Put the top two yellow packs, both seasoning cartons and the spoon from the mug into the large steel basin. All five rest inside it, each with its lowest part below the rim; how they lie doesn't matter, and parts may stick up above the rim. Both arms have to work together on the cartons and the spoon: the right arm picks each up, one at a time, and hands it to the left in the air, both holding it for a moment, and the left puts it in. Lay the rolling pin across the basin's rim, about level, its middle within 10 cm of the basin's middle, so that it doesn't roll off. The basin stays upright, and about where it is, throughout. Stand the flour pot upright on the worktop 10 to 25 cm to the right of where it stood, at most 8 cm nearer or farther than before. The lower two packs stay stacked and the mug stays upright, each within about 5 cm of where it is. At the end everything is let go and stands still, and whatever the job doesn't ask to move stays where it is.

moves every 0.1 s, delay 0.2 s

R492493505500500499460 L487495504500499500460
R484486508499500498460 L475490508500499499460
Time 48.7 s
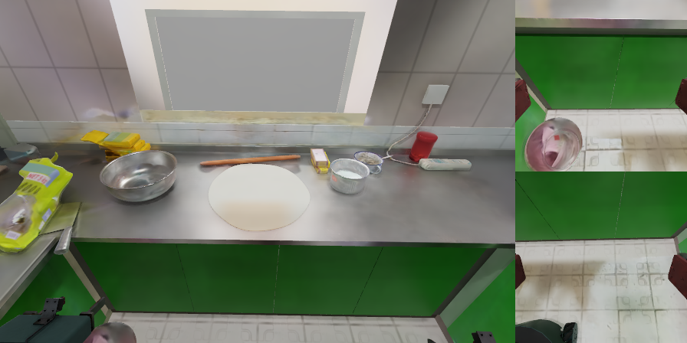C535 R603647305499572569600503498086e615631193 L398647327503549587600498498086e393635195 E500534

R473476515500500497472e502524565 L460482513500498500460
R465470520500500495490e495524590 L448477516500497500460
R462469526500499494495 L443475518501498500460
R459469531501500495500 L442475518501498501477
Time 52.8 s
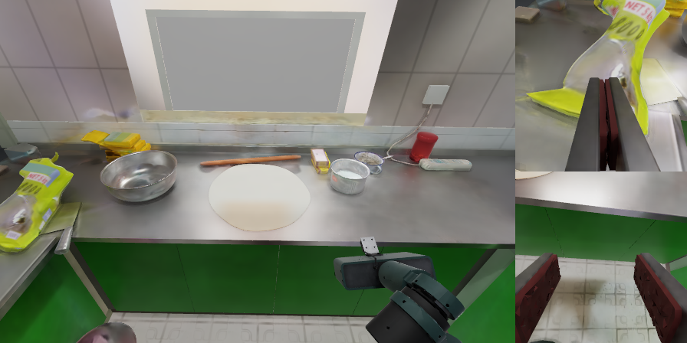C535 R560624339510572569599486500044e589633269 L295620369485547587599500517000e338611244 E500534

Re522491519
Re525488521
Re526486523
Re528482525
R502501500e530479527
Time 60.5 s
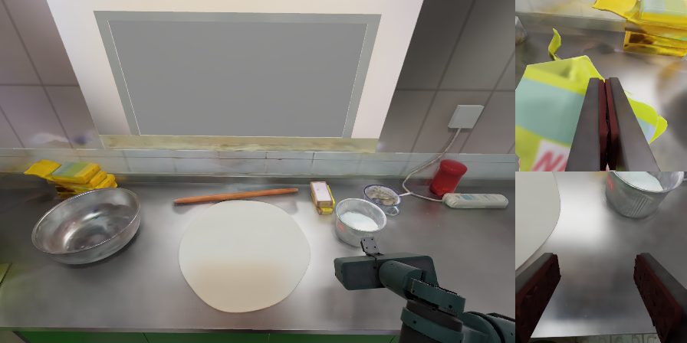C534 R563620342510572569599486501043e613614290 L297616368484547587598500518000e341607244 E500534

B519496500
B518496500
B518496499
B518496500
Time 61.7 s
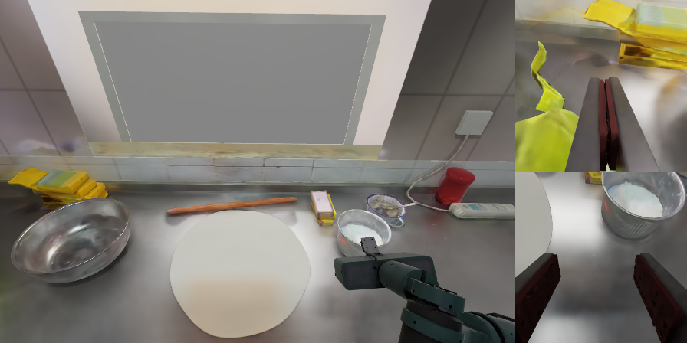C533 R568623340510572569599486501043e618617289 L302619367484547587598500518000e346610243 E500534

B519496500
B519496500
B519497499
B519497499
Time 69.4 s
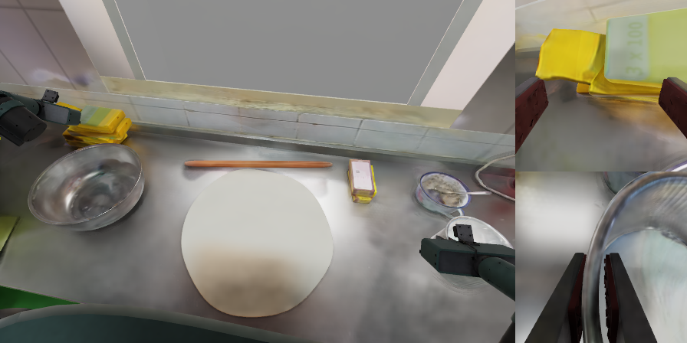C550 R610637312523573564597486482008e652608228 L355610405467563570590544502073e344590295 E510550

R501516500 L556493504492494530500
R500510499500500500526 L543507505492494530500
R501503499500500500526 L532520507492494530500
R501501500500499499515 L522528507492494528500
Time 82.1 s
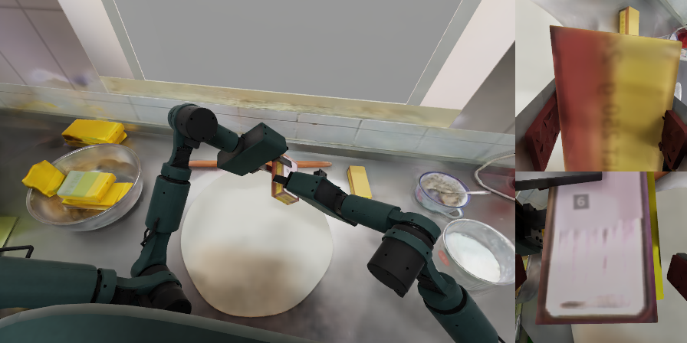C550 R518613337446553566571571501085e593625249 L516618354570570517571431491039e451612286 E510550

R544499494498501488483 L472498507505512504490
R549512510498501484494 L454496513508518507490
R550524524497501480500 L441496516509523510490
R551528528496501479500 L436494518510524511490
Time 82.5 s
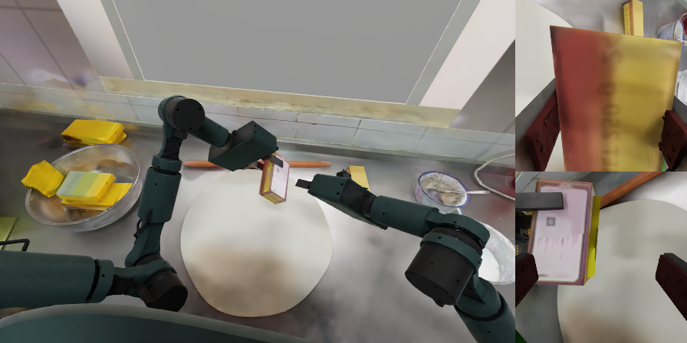C550 R535614335456562565581559498070e600623252 L505617356568573509572436473039e444610294 E510550

R550527528497501479500 L434494519511525510490
R550528528497502479500 L433494518511525510490
R550528528497502479500 L433495517511524510490
R546525526497501481500 L432496516510523510490
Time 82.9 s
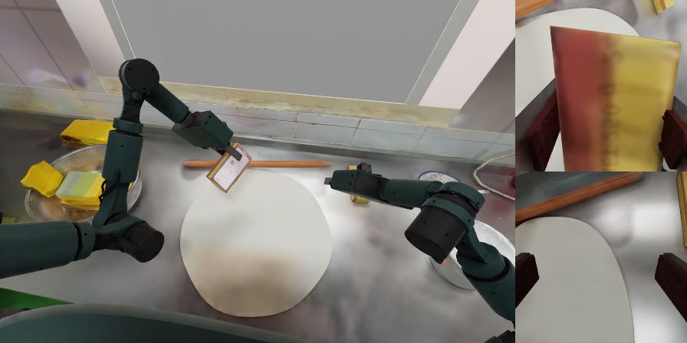C550 R557626347480576562595530494070e610617260 L477615364557582497562454437039e425604311 E510550

R543523523497501483500 L432497515509522510490e447479522
R532517517498501487500 L432497514509521509490e448480516
R522511512498501491500 L431498512509520509490
R511506506499501495500 L431499511508519509490
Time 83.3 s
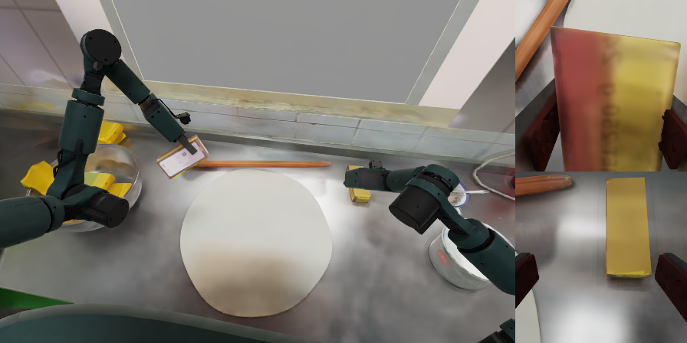C550 R573636355499582558599507492070e615613264 L451614370545589493543471415039e406597321 E510550

R502501501 L431499510507518508490
R500500500 L431499508507517508490
L431500508507516508490
L432502508507516507490
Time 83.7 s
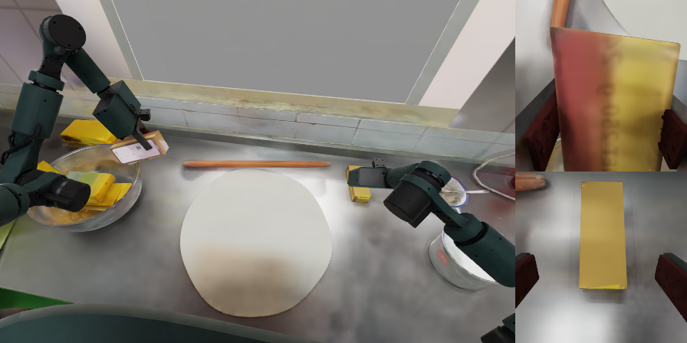C550 R577637358505582557600500491070e616611266 L418614376529595493514489402039e385589323 E510550

L432503507507517507490
L450520505505512506490
L468536503503506504490
L484544500501503502490e486516484
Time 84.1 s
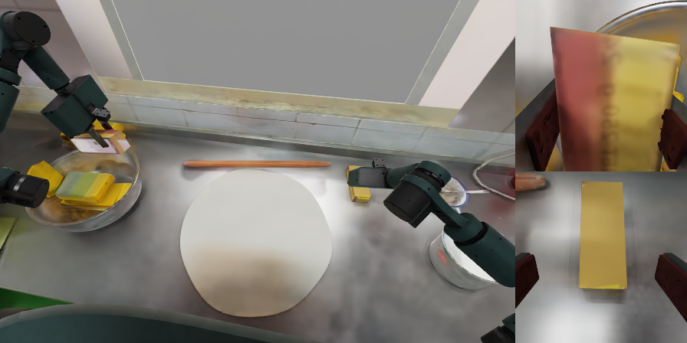C550 R577637358505582557600500491070e615611266 L393616379519598498493499400039e371585320 E510550

L496547499e493518486
Re496504498 L499539497
Re495504497 L499528496
L498522495
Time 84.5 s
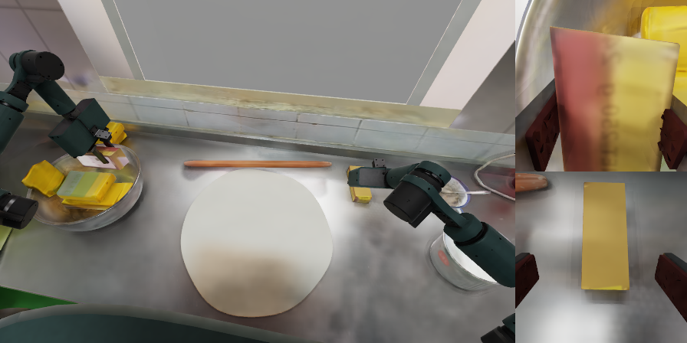C550 R577637358505582558600500491070e615611265 L387636379516599498489499401039e365591314 E510550

L499519495
L500511497500500500514
L500504498500500500511
hold
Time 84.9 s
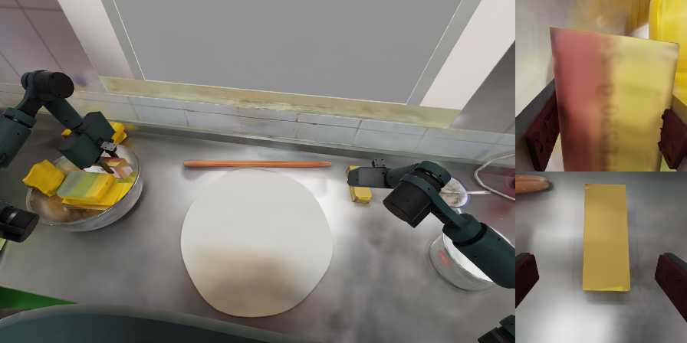C550 R577637358505582557600500491070e615612265 L387643378517599498489500401042e365595311 E510550

hold
hold
hold
R503510506 L499489500
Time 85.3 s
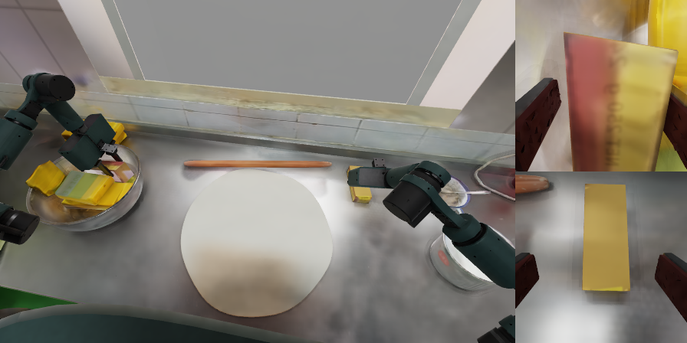C550 R577637358505582557600500491070e614612265 L387643378517599498489500401050e365596310 E510550

R505520511 L500478500
R505524511 L501465501
R504526510 L500457501
R503523506 L500455501
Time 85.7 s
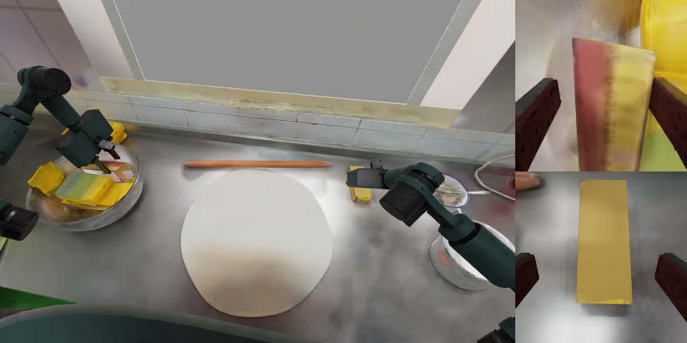C550 R578643361505582557600500491070e614613264 L387637377516599498489500401050e365593312 E510550

R502520502 L500456501
R501518501 L500466501
R500516500 L500476501
R500509500500500500460 L500488500
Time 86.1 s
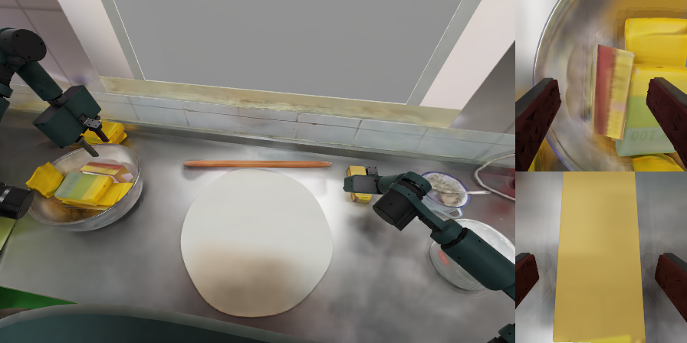C550 R579653363505582557600500491070e614614262 L387617378517599499489501401050e365585317 E510550

R500503500500500500460 L501497500
R500501500500500500474
R500500500500500500480
R500500500500500500481
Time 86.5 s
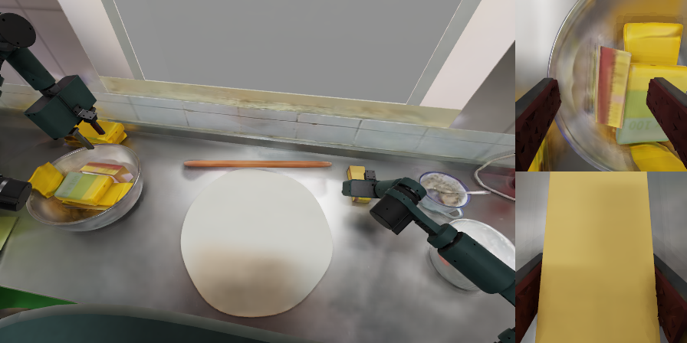C550 R579656363505582557600500491048e614615261 L387614378517599499489501401050e365582318 E510550

R500500500500500500481
R500485500 L513499499498496498512
R500471500 L526497498496491496512
R487458496501499505490 L543495496494485493500
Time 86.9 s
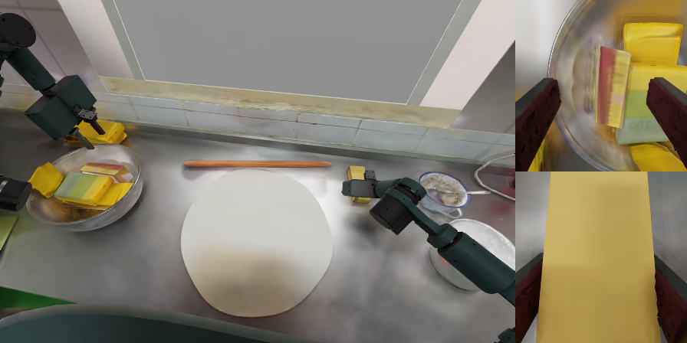C550 R580654362506583556600500491048e614614262 L389614377518598498492499400058e367583319 E510550

R476451492502499509490 L556493495492481492500
R458462486503499514490 L562493495492481491500
R442474480503499519490 L564493495492480490500
R437479478503499521490 L564493493491479490500
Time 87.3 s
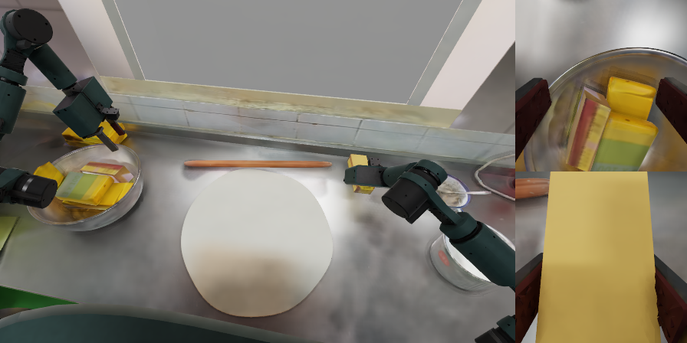C550 R572638360497581559599510492048e613613264 L407612376528596493516489402062e377586322 E510550

R437480478503499522490 L564493492491479491500
R437481477503498521490 L564494491491479491500
R437481477503498521490 L563495489492479490500e535519493
R440482478503499521490 L563496486492479490500e535521489
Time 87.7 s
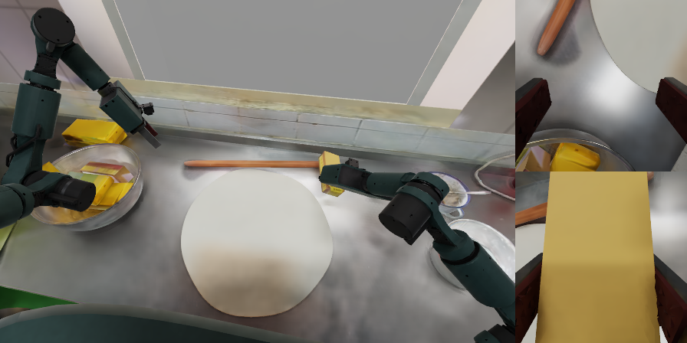C550 R542627350469571563590544495048e602619259 L439608371546589493548469418062e396593322 E510550

R443482479503499519490 L562497485491479491500
R458487485502499514490 L562497483491479491500
R471491489502499510490 L561497481491479490500
R486495495501500505490 L561498480491479490500
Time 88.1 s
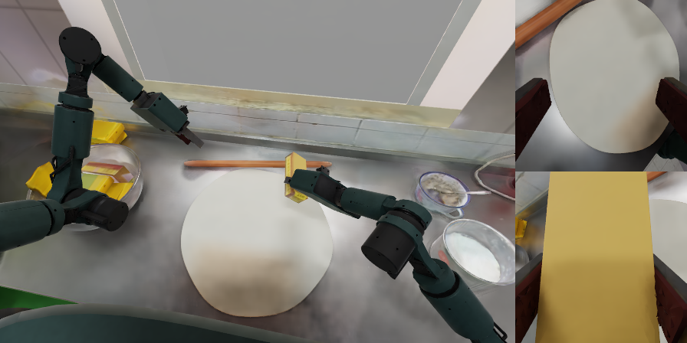C550 R520621343451558565576565498048e592624252 L463607366558582499565453440062e411601317 E510550

R496499498 L561499479491479491500
L557499480492480491500
L553499481493482492500
L539500485494487494500e523510476
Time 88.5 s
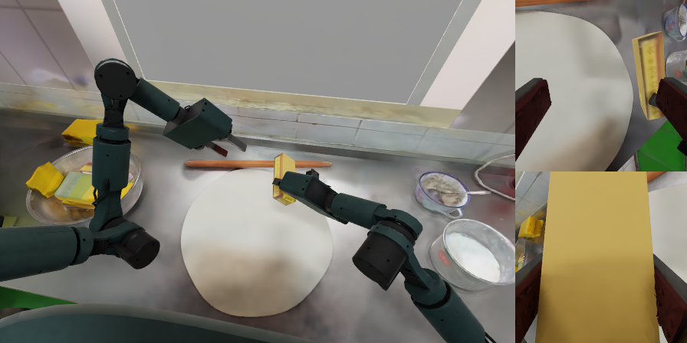C550 R515619341448554565571570499048e589626249 L489606357567573509572437471062e429609306 E510550

L526500490496491496500e513507483
L512500496499495498500
L503500499
hold
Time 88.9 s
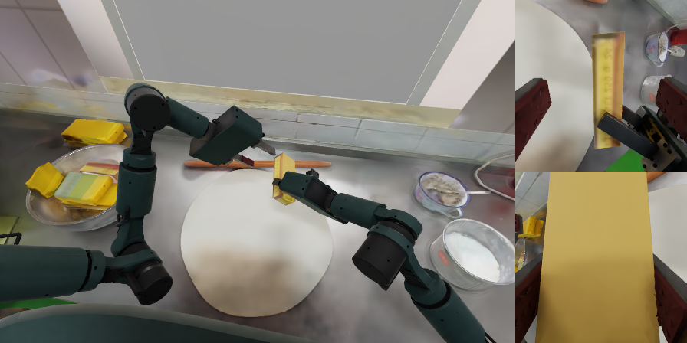C550 R515619341447554565571570499048e589626249 L504605352570569517571430489062e439613296 E510550

hold
hold
L509509503
L518518505
L520521505
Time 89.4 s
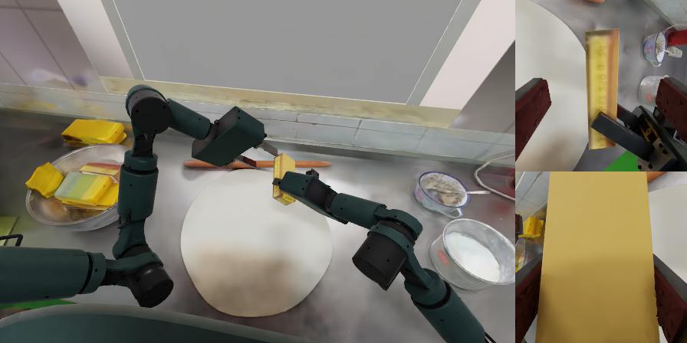C550 R515619341447554565571570499048e589626249 L505606352571568517570430489062e440614295 E510550

L520521505
L518518505
L516516504
L509509502500501500460
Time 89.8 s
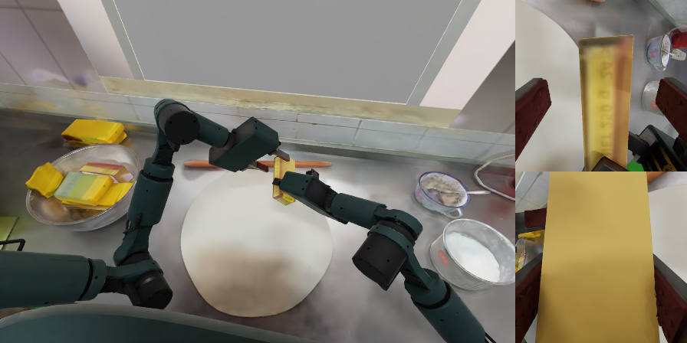C550 R515619341447554565571570499048e589626249 L514615355571568518570430489062e441615292 E510550

L503503500500501500460
L501500500500500500467
L499500500500500500485
L500500500500500500486
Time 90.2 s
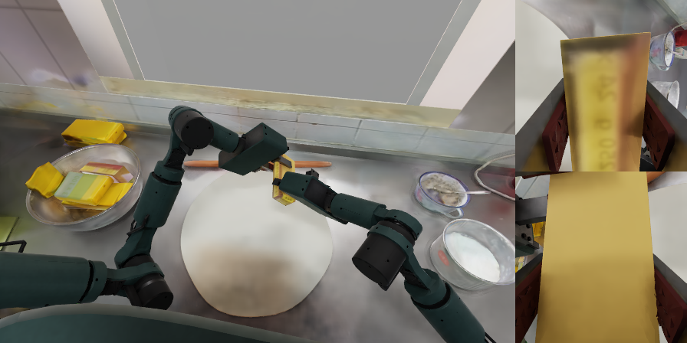C550 R515619341447554565571570499048e589626249 L517618355571568517570430489029e441615291 E510550

L500500500500500500486
L500500500500500500486
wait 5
R501500500500500500526
R501500500500500500526
R508492490500500500515
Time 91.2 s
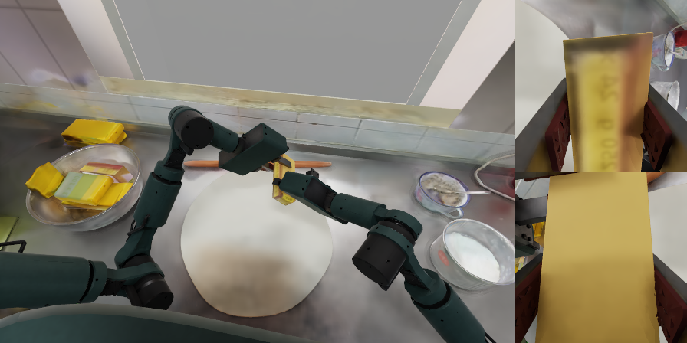C550 R515619341447554566571570499057e589626248 L517618355571569516571430489028e441615291 E510550

R516484480
R537484482497505500461 L486499499502505502490
R554486486493511501461 L472498498504511505490
R563493496490515501477 L455497497507517507490
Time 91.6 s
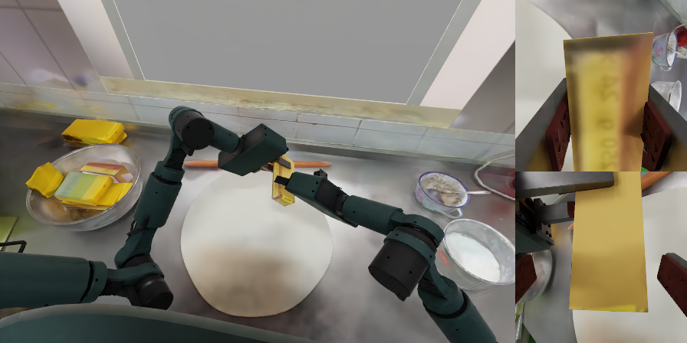C550 R520614336448554566571571498065e591626248 L516618354571569516571431487028e440615292 E510550

R567499505489518501494 L443496496509522509490
R568501508488519502500 L437496496510523510490
R568501508488519502500 L434495496510524510490
R568502508488519501500 L434496495510524510490
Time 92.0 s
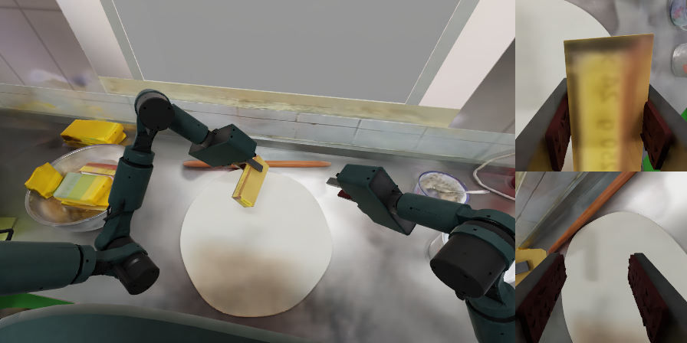C550 R551612335465565567564569466036e596625250 L492617353564577503569444455028e425614303 E510550

R568503508488519501500 L435496495510523510490
R568505507488520502500 L435496494509522510490
R568506507488520501500 L434497493509521510490
R568508507488519501500 L435498492509520509490e451490505
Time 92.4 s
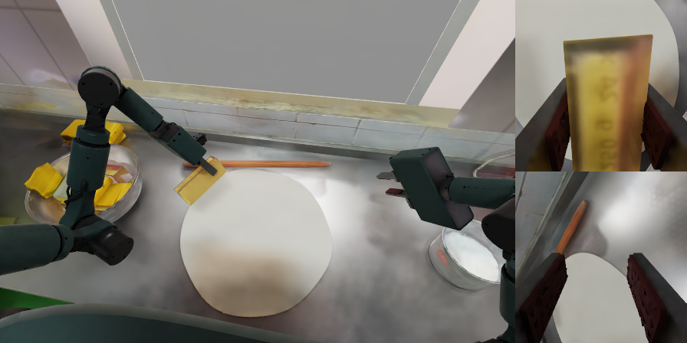C550 R581613338482577562547562437035e603621257 L463615350551586494554462425029e406610311 E510550

R568510507489519502500 L435498491508519508490e449490501
R567512507489519502500 L434499490507518508490
R567513507488519501500 L435500489507518508490
R567514506488519501500 L435500487507517508490
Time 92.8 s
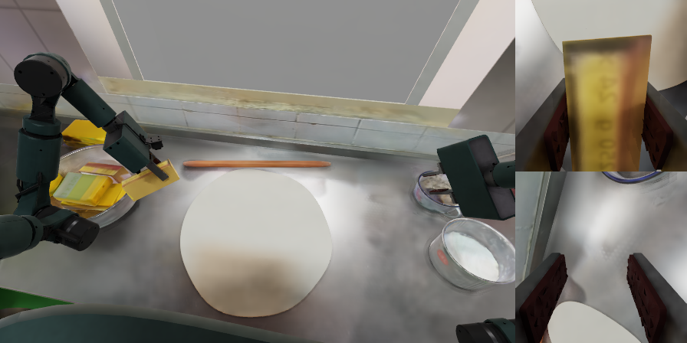C550 R611618341497587550524549416035e613616262 L434614347538592492532479407029e386606312 E510550

R567515506488518502500 L435500487507515507490
R564514506489518502500 L435501486506515507490e447489477
R560513506489517501500 L435501486506515507490e446486472
R545509505492512501500 L439507487506514507490
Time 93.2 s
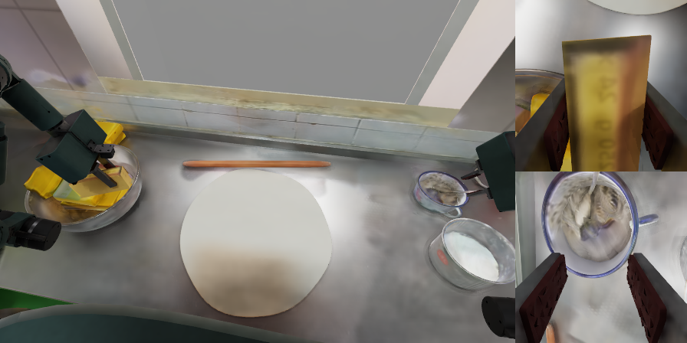C550 R639625343506594532497532405035e622608267 L406614342526596494508492401029e368603305 E510550

R531505503495509501500 L443514487505513506490
R515503501497505500500 L464529491503507504490
R503500500 L485543496501502502490e490516466
Re506499497 L495546498e495516470
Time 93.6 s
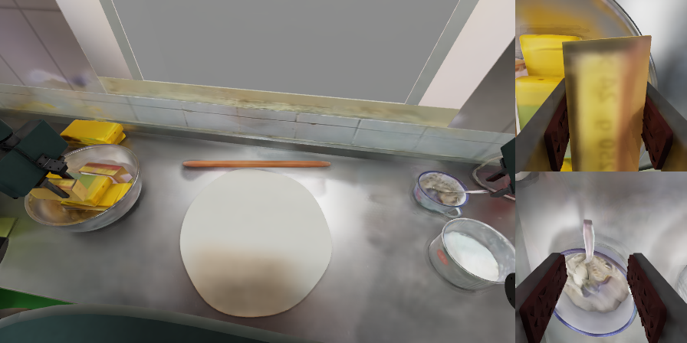C550 R654628344508597522483523404035e628601271 L383620337517598499490501400029e352602292 E510550

Re506499496 L498545498
L499536500
L500526502
L500520503
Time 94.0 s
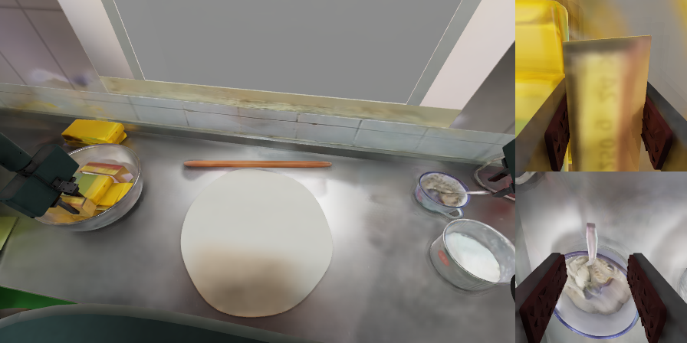C550 R654628344509597522483523404035e630600270 L382639337517598498489500401029e351608282 E510550

L500518503
L500511502500500500514
L500504501500500500510
hold
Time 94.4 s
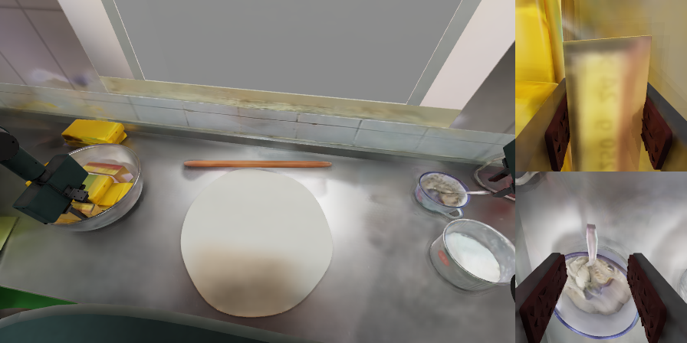C550 R654628344509597522483523404035e630600270 L382645339517599499489501401032e352610279 E510550

hold
hold
hold
R503512505500502500500 L500488500
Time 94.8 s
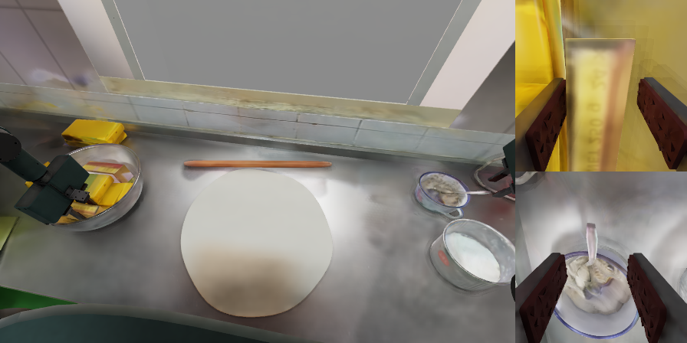C550 R654628344509597522483523404035e630600270 L382646339517599499489501401039e352610279 E510550

R505523511500504500500 L500475500
R503524509 L501462501
R502521507 L501454501
R502518505500501500500 L500452501
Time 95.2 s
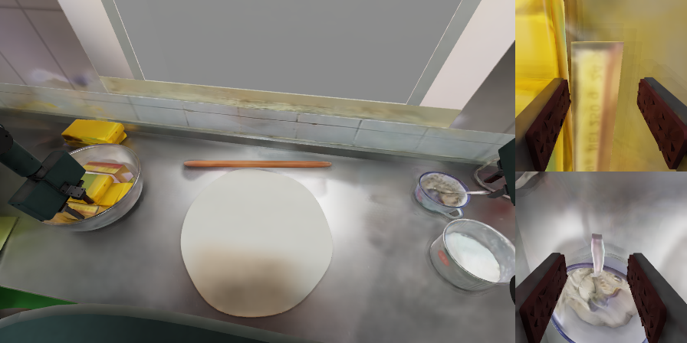C550 R655635347509597522480524405035e629601270 L382637339517598498489500401039e351607283 E510550

R502516504 L500452502
R501510502500500500465 L500463502
R500504500500500500465 L500474501e493481512
R500501500500500500481 L500487500e494488505
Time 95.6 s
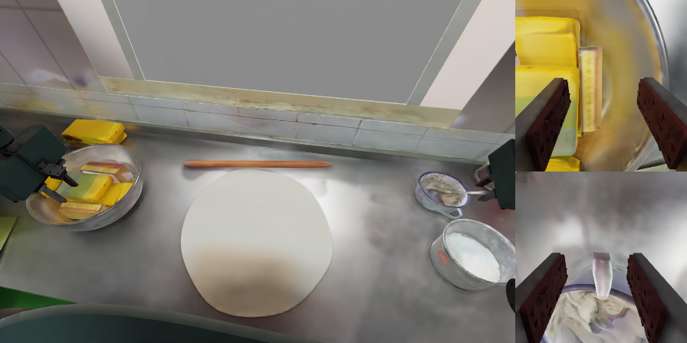C550 R656642349509597522478524405019e628602269 L382617339517598499489501401039e350599292 E510550

R500500500500500500491 L500497501
R500500500500500500491
R500500500500500500491
hold
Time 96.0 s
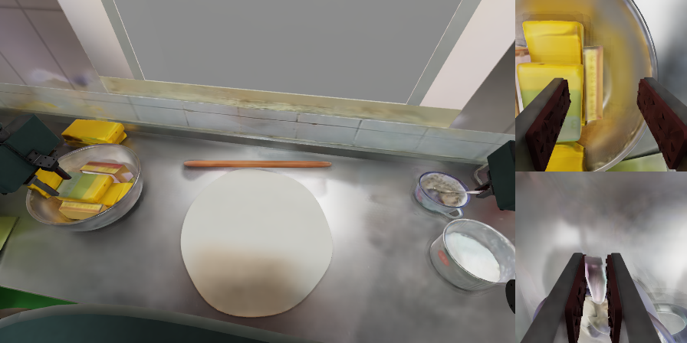C550 R656642349509597522478524405010e628602269 L382614339517599499489501401039e349596295 E510550

hold
R497486497 L513499502498494499500
R493472495 L526498505497488498500
R486463495 L542497509496482497500
R480459494501501501491 L554497511495477496500
R460472497502503503491 L560496513495476495500
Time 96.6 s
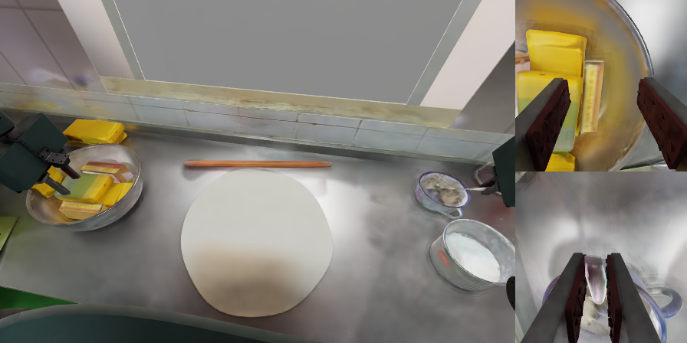C550 R653632347510597522478524405010e627601271 L393614341520598497508495400039e355597300 E510550

R442485500503505505491 L563496513494474495500
R434492502503505506491 L564495513494474495500
R432495502503505507491 L563495512494474495500e537501521
R431496502503506507491 L563496511494474495500e537501518
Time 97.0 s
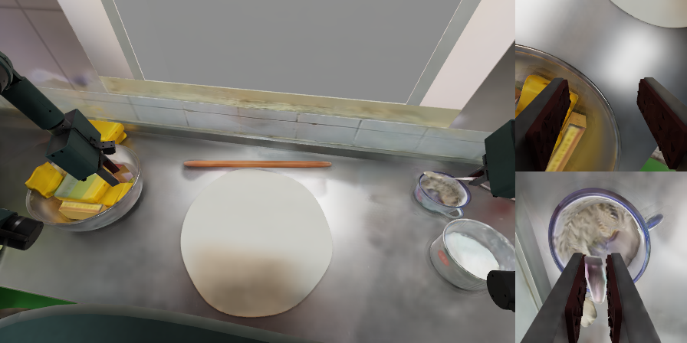C550 R631623347505597526470526408010e617602275 L420612346528596498547485413039e370599310 E510550

R432496502503506506491 L562496510494474495500
R432496500503505506491e464507499 L564495507494473495500
R431497499503505506491e464506497 L564495506494472495500
R432498498503505506491 L564496505494473495500
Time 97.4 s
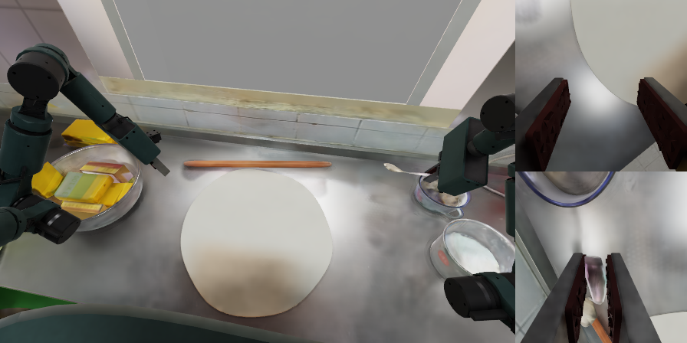C550 R601621348498595530458527413010e600605276 L448611349535594502577472443039e389601317 E510550

R431498498503505506491 L564496503494473495500
R431499496503505506491 L564496501494472495500
R431499495503504505491 L564496500494472495500
R432500495503504505491 L564496499494472495500
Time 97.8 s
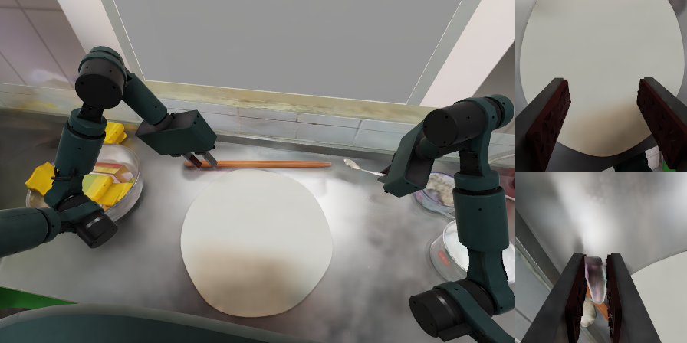C550 R572620347492594535448526418010e583607274 L475610351540591509591462485039e411602318 E510550

R432500494502505505491 L564495499494472495500
R435500494502504505491 L559495499494474495500
R438500494503503505491 L555496498494476495500
R455501495502503504491 L542497498496483497500
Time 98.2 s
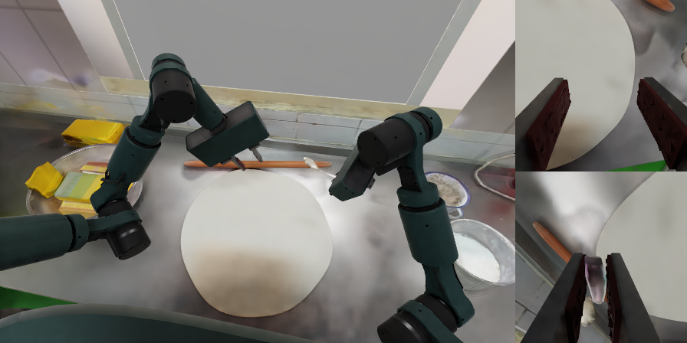C550 R546620346489592539441525423010e569607269 L499608350540590517587457524039e430600314 E510550

R469500497501502502491 L529497499498489498500
R485500499 L514499500499494499500
R496500499 L503499499
hold
